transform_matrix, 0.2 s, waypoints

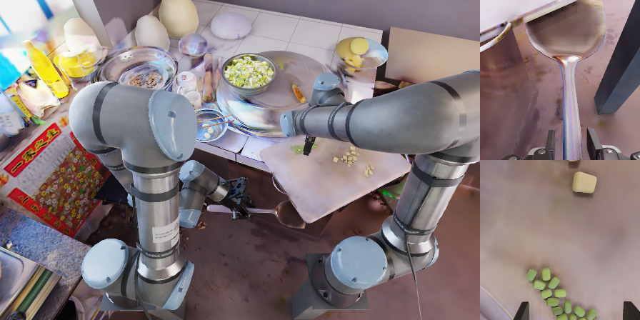R 496 -290 38, -6 2 -100, -94 34 6, 87. L 250 -61 -27, -8 -63 -78, -99 13 0, 34. Camera -193 -28 940, 57 1 -82, 0 -100 -1
right matrix: -0.345 -0.937 -0.062 0.496 -0.939 0.344 0.019 -0.290 0.003 0.064 -0.998 0.038; gripper: 0.087
left matrix: -0.100 -0.992 -0.076 0.250 -0.770 0.126 -0.625 -0.061 0.630 -0.004 -0.777 -0.027; gripper: 0.034

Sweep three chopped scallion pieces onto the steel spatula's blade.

right matrix: -0.344 -0.937 -0.062 0.498 -0.939 0.343 0.019 -0.291 0.003 0.065 -0.998 0.027; gripper: 0.088
left matrix: -0.100 -0.992 -0.077 0.250 -0.770 0.126 -0.625 -0.061 0.630 -0.003 -0.777 -0.027; gripper: 0.000
